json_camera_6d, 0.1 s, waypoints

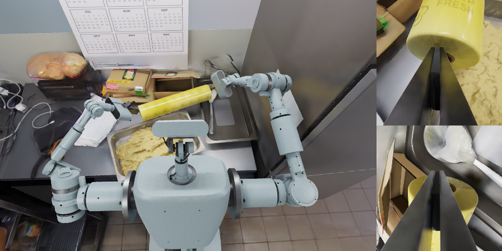R 154 -237 1440, -31 2 95, 44 89 12, 0. L -311 -82 1332, 53 6 84, 59 69 -42, 0. Camera 1271, 1 -53 -85
{"right": {"position": [0.154, -0.237, 1.440], "rotation": [0.846, -0.453, 0.281, 0.437, 0.891, 0.122], "gripper": 0.000}, "left": {"position": [-0.311, -0.082, 1.332], "rotation": [0.606, -0.723, -0.333, 0.591, 0.689, -0.420], "gripper": 0.000}}

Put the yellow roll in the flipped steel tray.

{"right": {"position": [0.156, -0.235, 1.438], "rotation": [0.844, -0.455, 0.285, 0.438, 0.890, 0.125], "gripper": 0.000}, "left": {"position": [-0.302, -0.080, 1.330], "rotation": [0.600, -0.726, -0.335, 0.595, 0.686, -0.419], "gripper": 0.000}}
